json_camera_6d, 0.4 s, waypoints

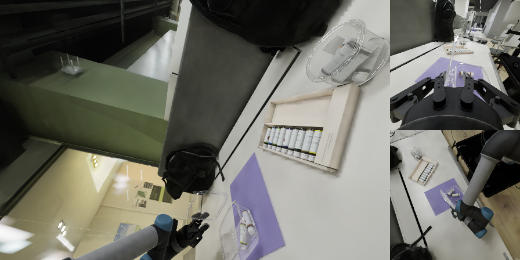R 43 380 658, 64 -70 -32, -7 36 -93, 44. Camera 347, -96 -25 -12
{"arm": {"position": [0.043, 0.380, 0.658], "rotation": [-0.766, -0.616, -0.182, -0.071, 0.362, -0.929], "gripper": 0.044}}

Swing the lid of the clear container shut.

{"arm": {"position": [0.047, 0.402, 0.619], "rotation": [-0.667, -0.306, -0.679, 0.374, 0.650, -0.661], "gripper": 0.044}}
